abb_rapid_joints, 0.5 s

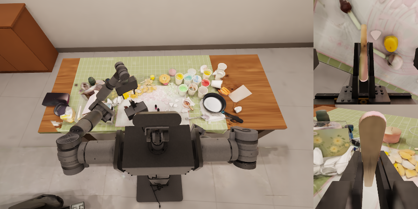R joints 126 -112 -148 -75 -27 55 47, 455 199 161, 85 43 -31, 45 -89 -1, 8. L joints -136 -93 135 -98 -42 129 -93, 473 205 217, -5 -2 -100, 46 -89 0, 80. Camera -170 -6 1255, 48 1 -88, -2 -100 -2
T_ROB_R: MoveAbsJ [125.8,-112.4,-148.1,-74.8,-27.1,54.6,47.5], vmax, fine, tool0;
T_ROB_R: g_MoveTo 8.4;
T_ROB_L: MoveAbsJ [-136.3,-93.3,134.6,-98.1,-42.3,129.5,-92.5], vmax, fine, tool0;
T_ROB_L: g_MoveTo 79.5;

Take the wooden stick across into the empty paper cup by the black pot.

T_ROB_R: MoveAbsJ [125.1,-112.3,-147.9,-75.8,-27.4,55.2,46.2], vmax, fine, tool0;
T_ROB_R: g_MoveTo 6.4;
T_ROB_L: MoveAbsJ [-138.4,-91.0,137.1,-98.1,-46.6,127.4,-95.1], vmax, fine, tool0;
T_ROB_L: g_MoveTo 79.9;
